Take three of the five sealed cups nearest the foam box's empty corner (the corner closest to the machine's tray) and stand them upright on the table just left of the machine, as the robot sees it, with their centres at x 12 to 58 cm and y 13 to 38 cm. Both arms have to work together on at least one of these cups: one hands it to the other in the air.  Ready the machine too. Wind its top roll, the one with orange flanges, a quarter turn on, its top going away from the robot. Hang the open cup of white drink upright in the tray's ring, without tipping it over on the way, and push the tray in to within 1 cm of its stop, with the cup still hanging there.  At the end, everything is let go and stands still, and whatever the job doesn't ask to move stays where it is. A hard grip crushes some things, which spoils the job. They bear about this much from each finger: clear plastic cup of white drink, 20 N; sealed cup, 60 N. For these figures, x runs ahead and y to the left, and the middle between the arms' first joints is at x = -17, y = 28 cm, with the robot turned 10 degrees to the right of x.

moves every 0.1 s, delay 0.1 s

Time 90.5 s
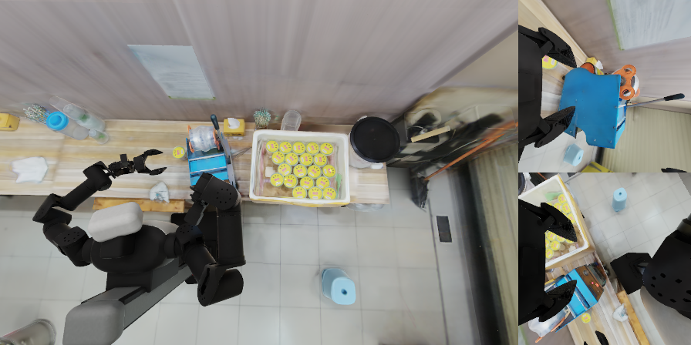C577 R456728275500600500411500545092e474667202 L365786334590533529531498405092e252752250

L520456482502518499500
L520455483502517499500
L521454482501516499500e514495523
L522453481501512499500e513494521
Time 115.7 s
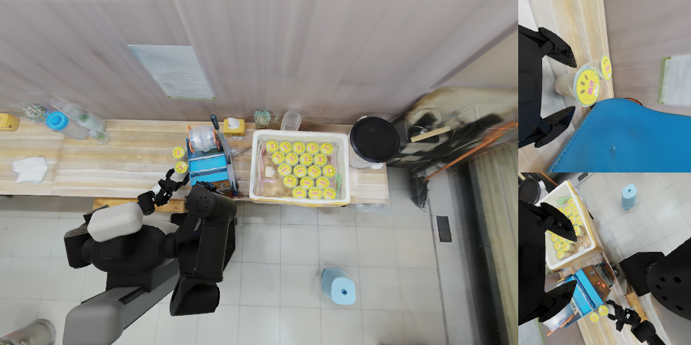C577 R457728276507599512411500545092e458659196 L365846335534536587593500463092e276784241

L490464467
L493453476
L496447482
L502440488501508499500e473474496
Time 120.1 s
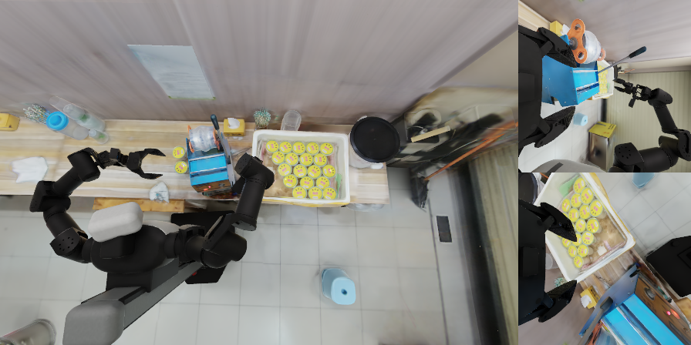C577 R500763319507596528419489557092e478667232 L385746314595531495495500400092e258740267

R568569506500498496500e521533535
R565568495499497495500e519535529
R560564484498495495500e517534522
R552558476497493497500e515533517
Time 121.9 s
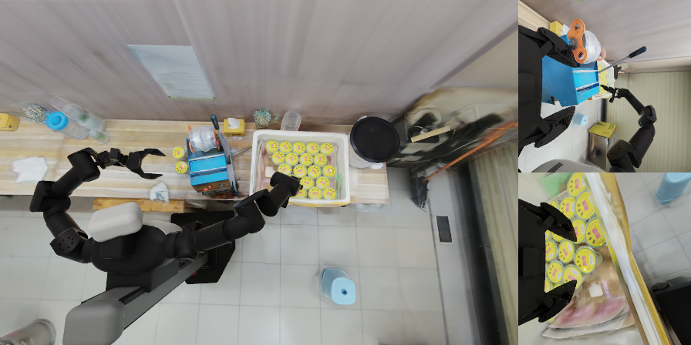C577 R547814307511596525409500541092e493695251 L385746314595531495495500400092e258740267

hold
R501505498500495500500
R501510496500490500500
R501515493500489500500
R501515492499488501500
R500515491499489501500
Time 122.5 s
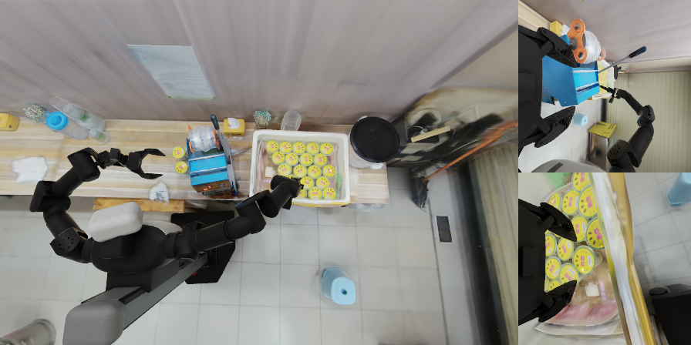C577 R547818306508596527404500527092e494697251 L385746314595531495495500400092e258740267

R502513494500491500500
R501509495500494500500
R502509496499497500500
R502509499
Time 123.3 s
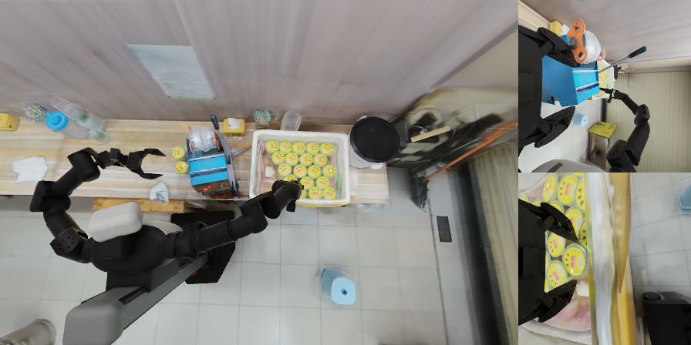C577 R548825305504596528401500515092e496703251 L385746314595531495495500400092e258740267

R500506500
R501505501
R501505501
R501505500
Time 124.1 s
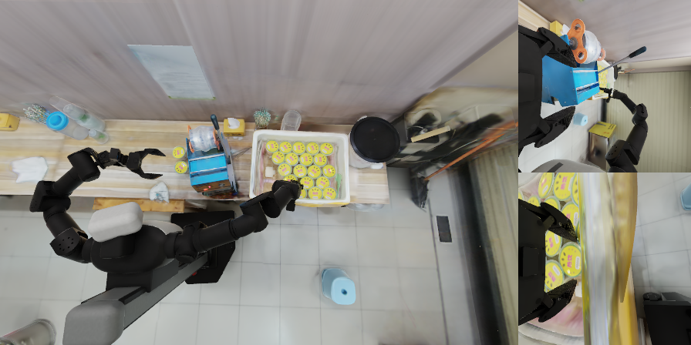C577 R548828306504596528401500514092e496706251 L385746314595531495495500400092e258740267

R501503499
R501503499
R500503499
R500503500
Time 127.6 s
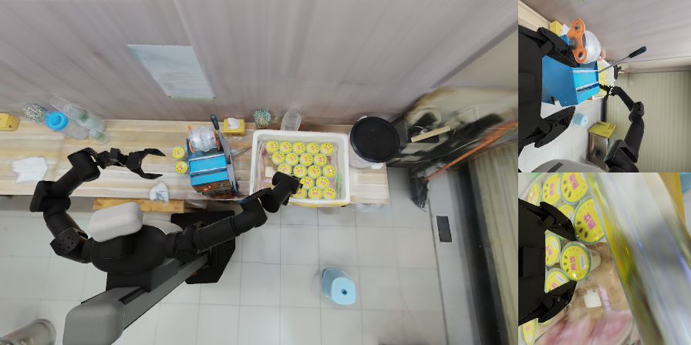C577 R550832312512596525409501541093e495712256 L385746314595531495495500400092e258740267

R497501500500500501475
R497501500500500501478
R498501500500500500486
R499498498500500500486
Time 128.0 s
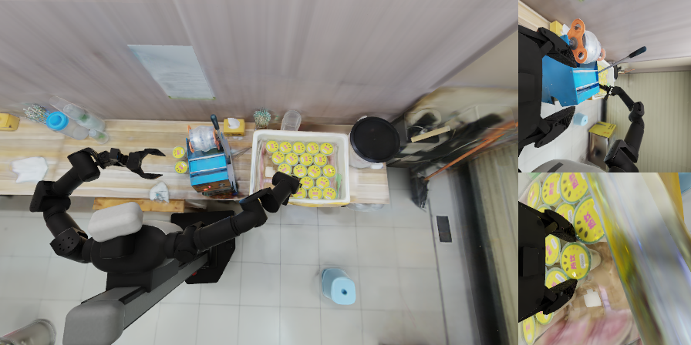C577 R550832312512596525409500541083e495712256 L385746314595531495495500400092e258740267

R500494497500500501486
R501490497
R503487499
R503485501
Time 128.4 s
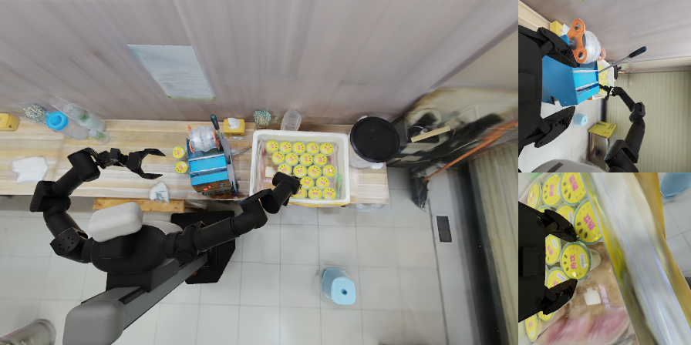C577 R549830310510596525409499541083e496711255 L385746314595531495495500400092e258740267

R502483503
R502482506
R502481509
R502480512503500498490
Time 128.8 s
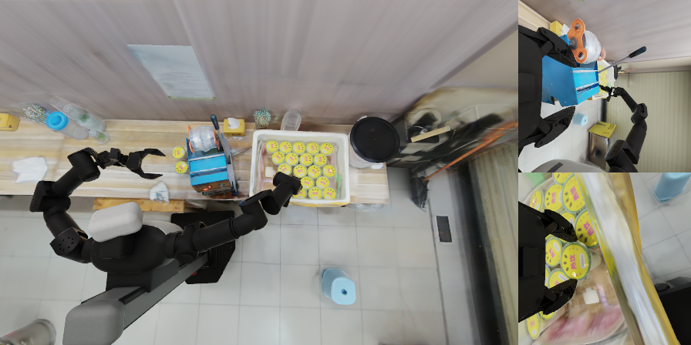C577 R549826307510597522409500541083e496707253 L385746314595531495495500400092e258740267

R502478513503500498490
R502478513503499499490
R502478514504499499490
R502479513504499499490
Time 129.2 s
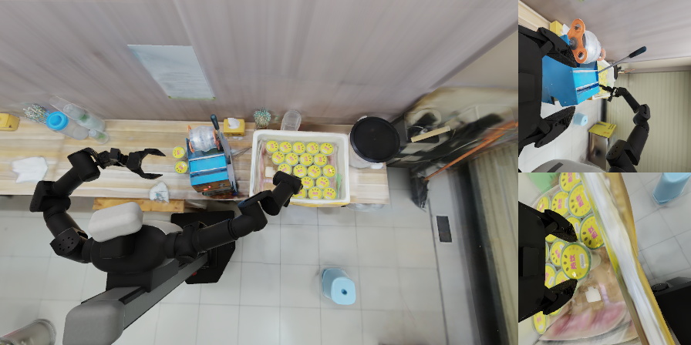C577 R549821307511597522409500542083e495703252 L385746314595531495495500400092e258740267

R502479512503499499490
R502478513
R502478513503499499490
R502478513503500499490
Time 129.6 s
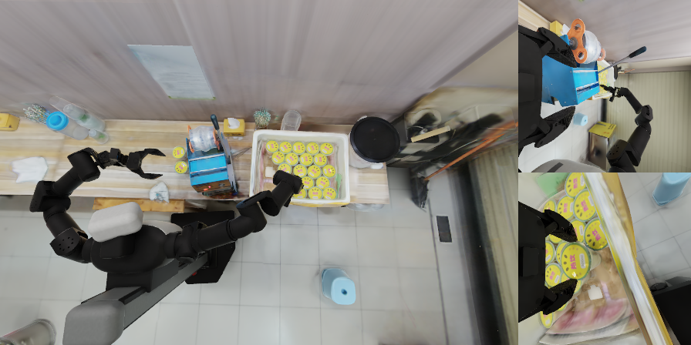C577 R549815307510597522409500541083e494700251 L385746314595531495495500400092e258740267

R502479512503500499490
R502478513503499499490
R502478512503499499490
R503478512503499498490
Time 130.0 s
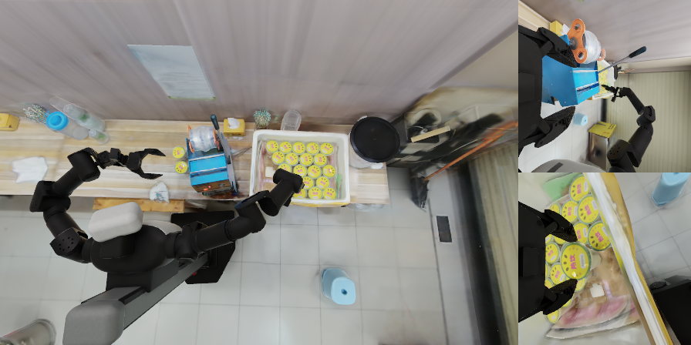C577 R549811307510597522409500542083e493697251 L385746314595531495495500400092e258740267

R502479512503499498490
R502479512503499499490
R502478512503499499490
R503477512503499498490
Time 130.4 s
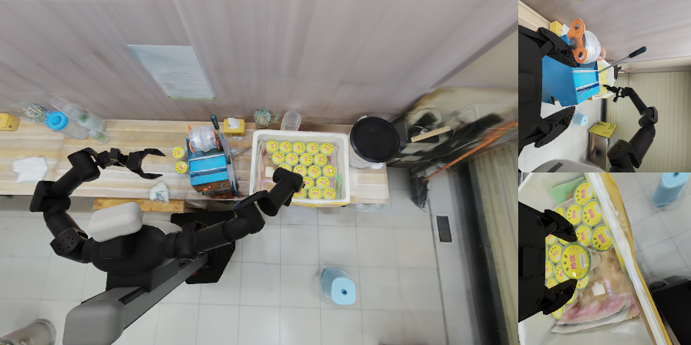C577 R549805307510597522409500541083e492694251 L385746314595531495495500400092e258740267

R503477512503499498490
R502484512503500499490
R502489512503500499490
R502492512503499499490
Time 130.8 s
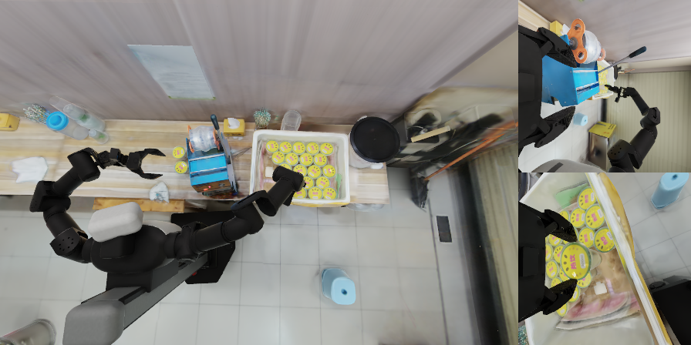C577 R549801307511597522409500542083e491691251 L385746314595531495495500400092e258740267

R502492512503499499490
R502492512503499499490
R502492512503499499490
R501494509
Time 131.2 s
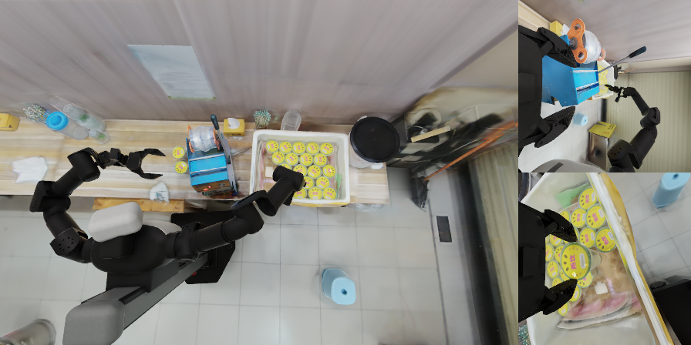C577 R550800308511597523409500542083e491691251 L385746314595531495495500400092e258740267

R501496505
R500497503
R500498502
hold
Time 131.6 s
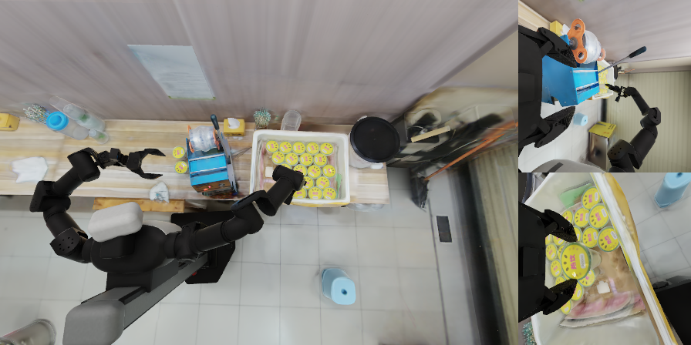C577 R550799310511596524409500541083e491691251 L385746314595531495495500400092e258740267

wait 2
R494496505501499501490e499496498
R477484516503497503490e495488496
R452466529505494505490e489475492
R430447538507491507490e483464487
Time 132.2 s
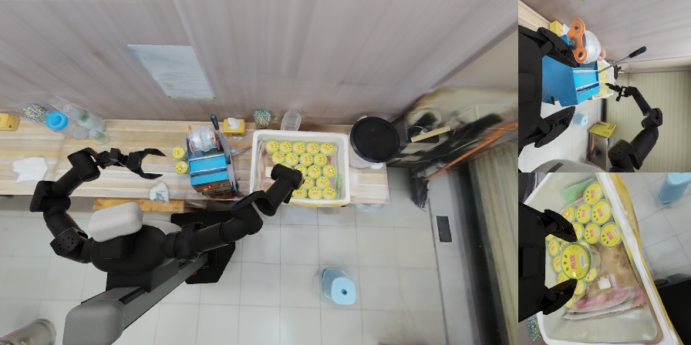C577 R547797312509596526408498540083e490689250 L385746314595531495495500400092e258740267

R412431537508488508490e478456479
R401420524507486507490e472452469
R396415505506484504490e468452457
R398418483504483501490e464456446
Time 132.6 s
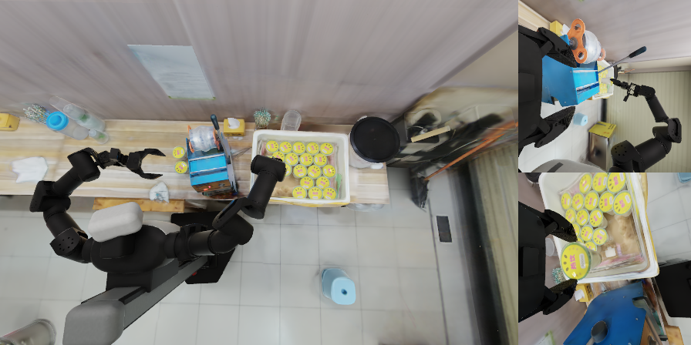C577 R508768325493593535404485522083e480671240 L385746314595531495495500400092e258740267

R404428461502484499490e461463438
R417443444500486496490e459472433
R432459432498488493490e459483431
R448476429497491492490e462493433
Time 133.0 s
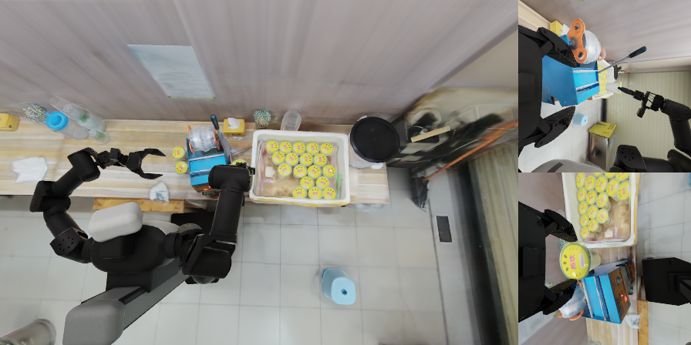C577 R472741308488593534401487501083e464657216 L385746314595531495495500400092e258740267

R462489432497494492490e465502439
R474498441497497492490e470507449
R484502455497499494490e477508462
R492502473498499496490e487506478
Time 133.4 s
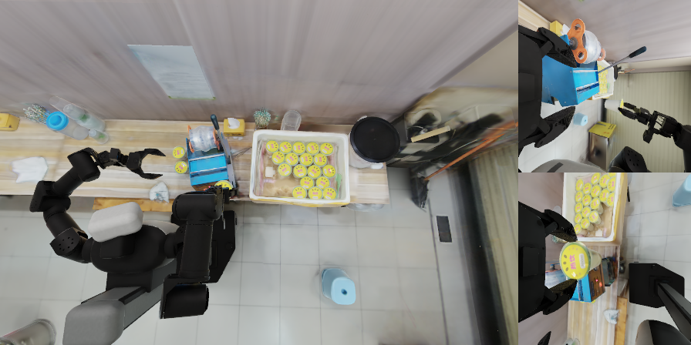C577 R457737282496596528400498495083e451657195 L385746314595531495495500400092e258740267

R497501489e495503490
R498501497
hold
hold
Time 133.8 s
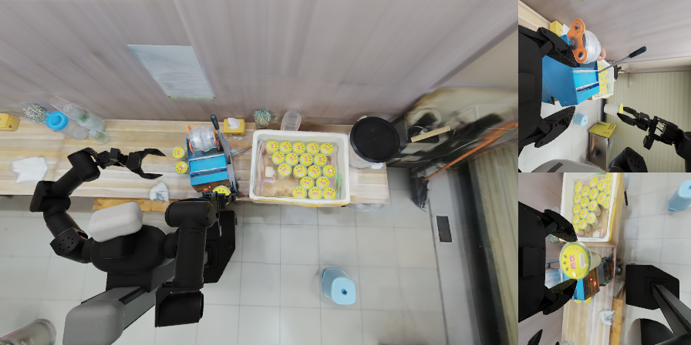C577 R456738278498596527400500494083e448658190 L385746314595531495495500400092e258740267

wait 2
L512500491
L524500482
L531499474
L531500475
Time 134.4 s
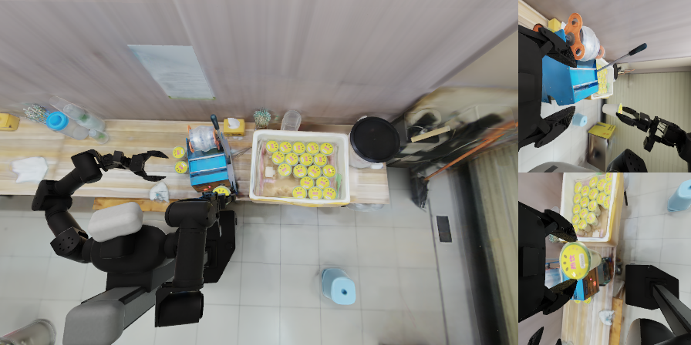C577 R456738277498596527400500494083e448658190 L391746311595531496496500400092e260741269

L531500475
L531499475
L531499475
L531499475
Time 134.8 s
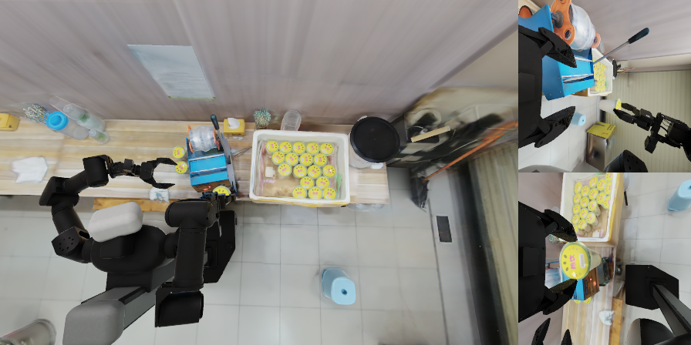C577 R456738277498596527400500494083e448658190 L403746302595531496496499400092e266743274

L530499475
L530499475
L530499474e527510514
L530500474e529510513
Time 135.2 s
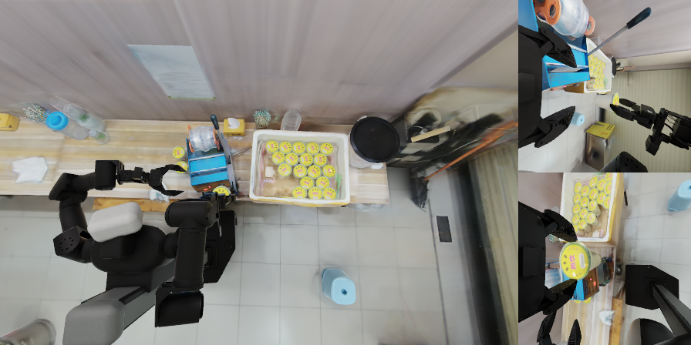C577 R456738277498596527400500494083e448658190 L414746293595532497496500400092e275745279

L531498474
L531499475
L530500474
L531499477
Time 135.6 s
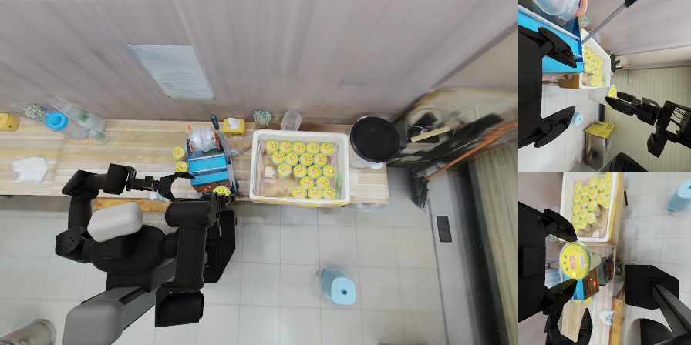C577 R456738277498596527400500494083e448658190 L426746284595531496496500400092e287748284

L533500479
L533500479
L534500485
L536500491
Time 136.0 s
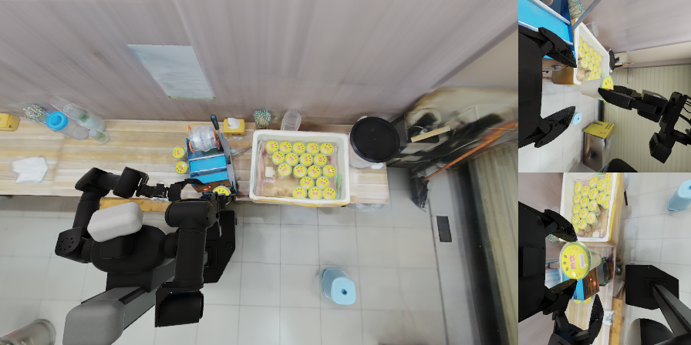C577 R456738277498596527400500494083e448658190 L439746276595531496496500400092e300748288

L535500496
L523500496e517488505
L518499498500500500493e512486505
L518501500501500500493
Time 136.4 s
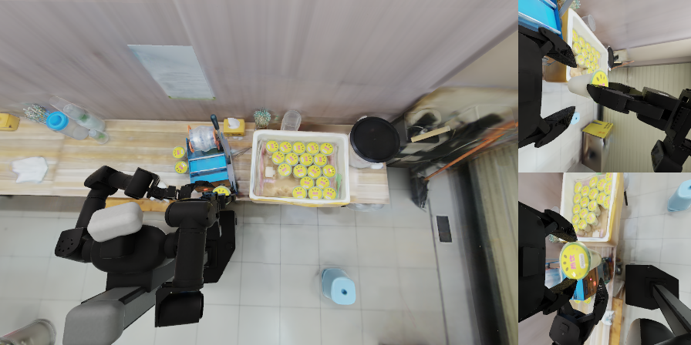C577 R456738277498596527400500494083e448658190 L450746275595531495495499400092e311746290

L518500498500501500494
L515500498
L512499499e507486504
L510499499e504484504
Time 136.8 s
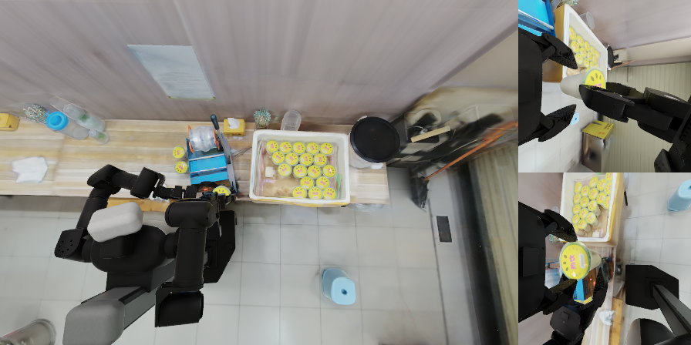C577 R456738277498596527400500494083e448658190 L456746274595531495495499400086e315744290

L507501500
L506501500
L506500499
L507499499e503487503
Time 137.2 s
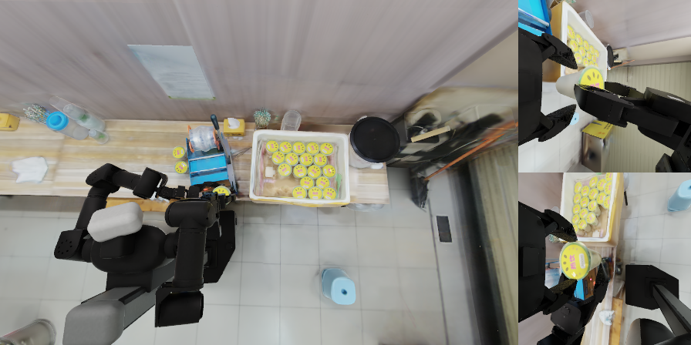C577 R456738277498596527400500494083e448658190 L459746274595531495495499400086e317740291

L507499499e502485503
L504501500
L502501500501499500467
L501499499501500500467
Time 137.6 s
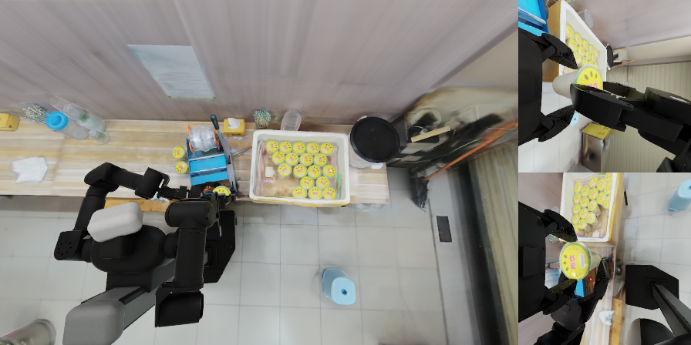C577 R456738277498596527400500494083e448658190 L461746274595531495495499400083e318737292

L501498498500500500472e499491502
L501499498500500500485e499491502
L501499499500501500485
L500498499500501500485
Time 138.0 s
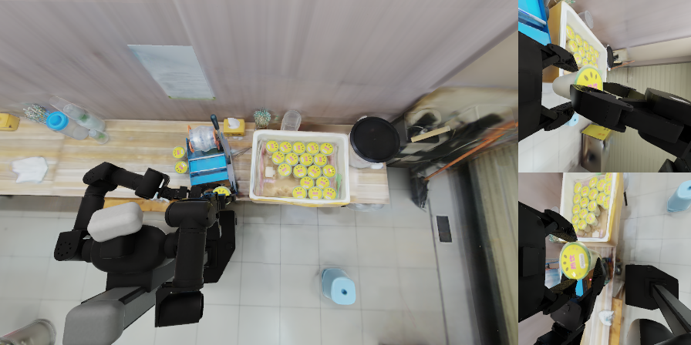C577 R456738277499596527400500494083e448658190 L461746274595532496495500400069e317735292

hold
hold
hold
hold
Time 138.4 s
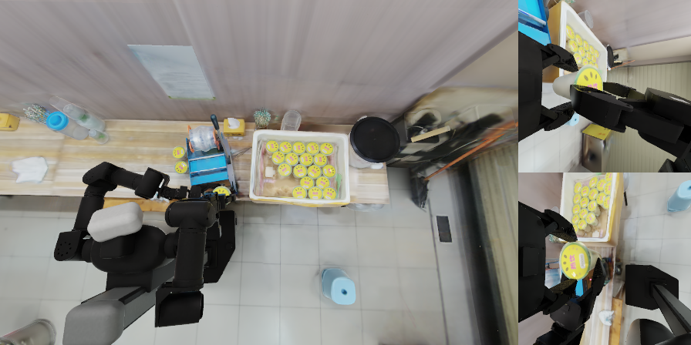C577 R456738277499596527400500494083e448658190 L461746275595532495495500400069e317734292

hold
hold
hold
R500499500500500500514
R500499500500500500510
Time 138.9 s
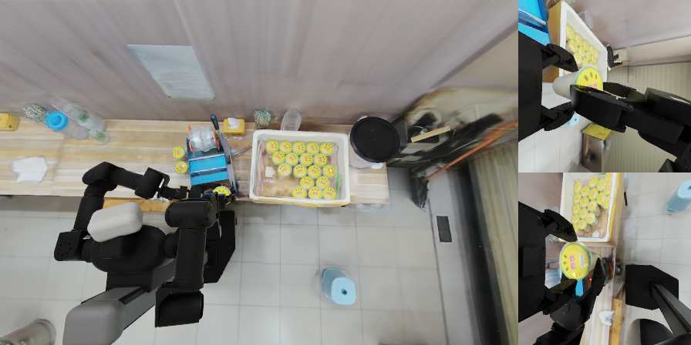C577 R456738277499596527400500494083e448658190 L461746275595532495495500400069e317734292

R500494500500500500508
R502491498e509503501 L500501503
R502488499e510503501 L500501503
R500487500 L500501502
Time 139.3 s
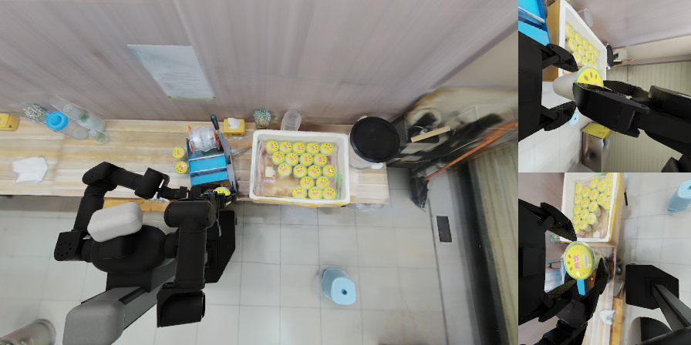C577 R456735278498596527400500494092e450658190 L461746274595532494494499400069e317734293

R501487499
R501488498
R502488498
R502488499
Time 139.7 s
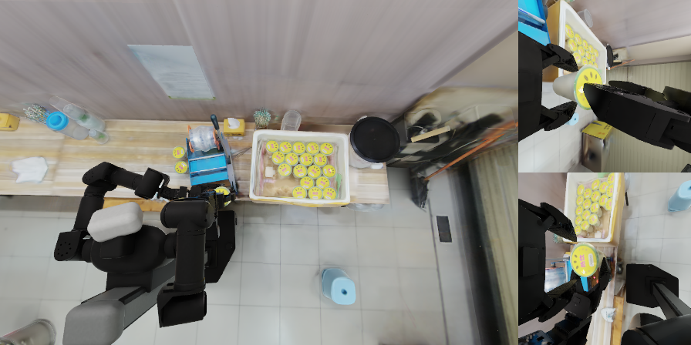C577 R455730278498596528400500494092e451658191 L461746274595532495495500400069e317734293

R502493499
R502499499
R502501498
R502501498
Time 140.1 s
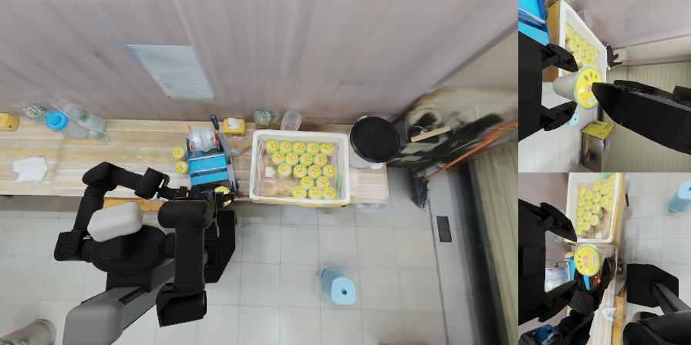C577 R456727278498596528400500494092e451658191 L461746274595532495495500400069e317734293

R502501498
R501501497
R501501498
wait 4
L487500508500498500490
L474500515500497500490
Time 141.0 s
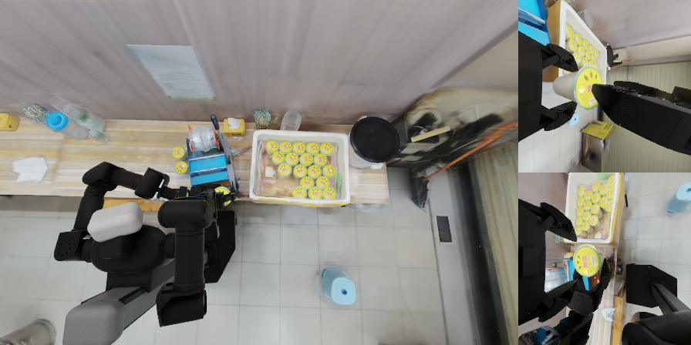C577 R456727278498596527400500494092e451658192 L460746274595532495495500400069e316734292

L466499520500496499490
L477497512
L478497511500498499490
L473496513500498500490e470494497
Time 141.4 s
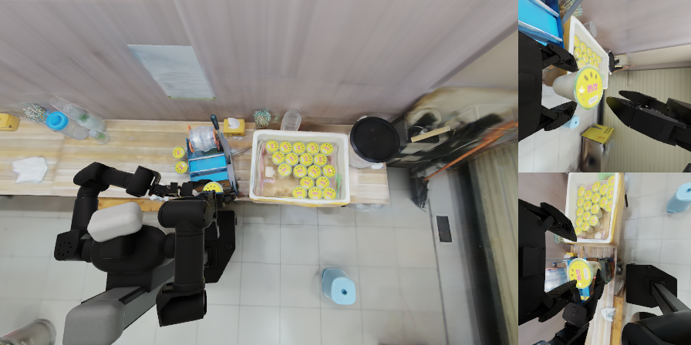C577 R456727278498596527400500494092e451658192 L450747280595532499499500400069e305735292

L466497519500496500490e463494494
L477497513
L478498512500498499490
L473496514500498499490
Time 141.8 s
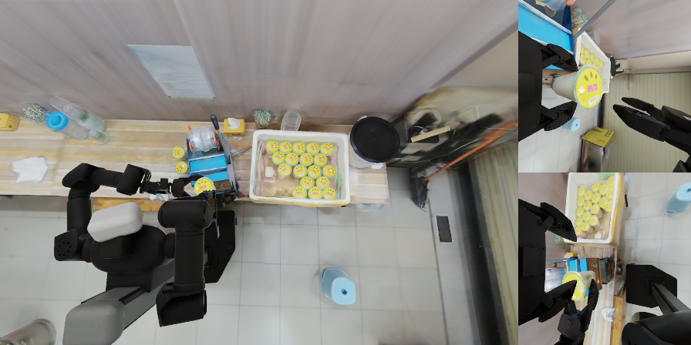C577 R456727278498596527400500494092e451658192 L439747286595532502503500400069e294734290

L466497520500496499490
L477497513
L478498512500498500490
L473497514500498500490
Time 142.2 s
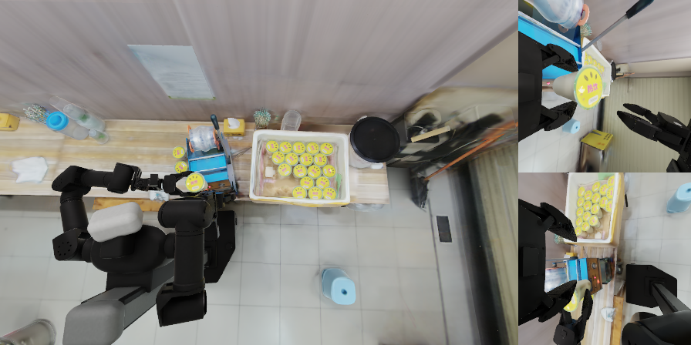C577 R456727278498596527400500494092e451658192 L429747291595532506506499400069e284734286

L466497520501496500490
L477497513501497499490
L477498512500497499490
L472498513500498499490
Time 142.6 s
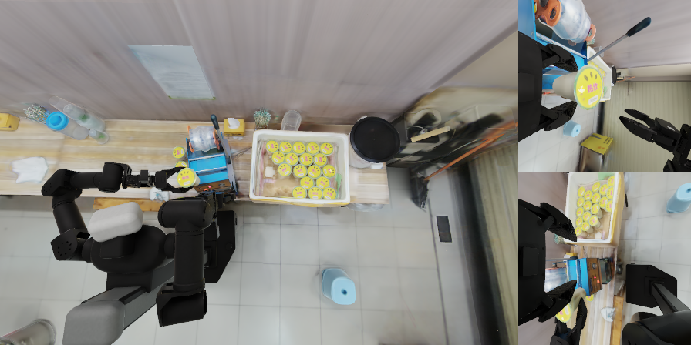C577 R456727278498596527400500494092e451658192 L419747297594532509510500400069e274734281

L466497520500496500490
L478497513500497500490
L478500512500497499490e483504485
L472503512500497499490e479506480
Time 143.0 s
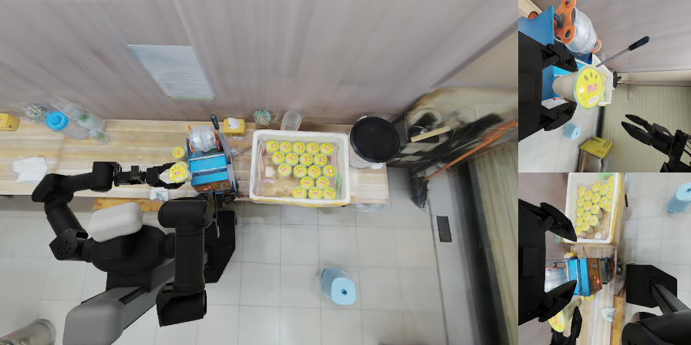C577 R456727278498596527400500494092e451658192 L408746303594532513514499401069e265733275

L465504518500495500490
L477501512501496500490
L479506510501495499490
L476513509500494499490
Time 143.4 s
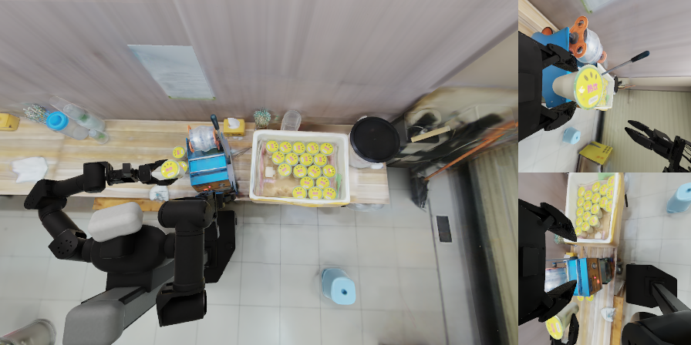C577 R456727278498596527400500494092e451658192 L398749308593532518519500402069e258734268

L470520511499493500490
L481514506499496500490
L485519503499495500490
L485525502500493500490
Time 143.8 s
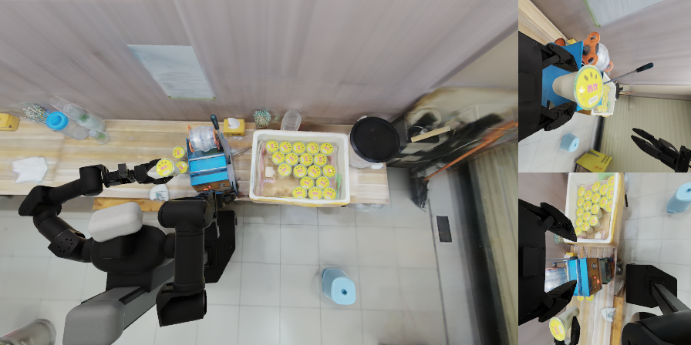C577 R456727278498596527400500494092e451658192 L389755312591531526527500404069e252736260

L481534501499491500490
L488522499499494500490
L492524496499495500490
L493528496500493499490
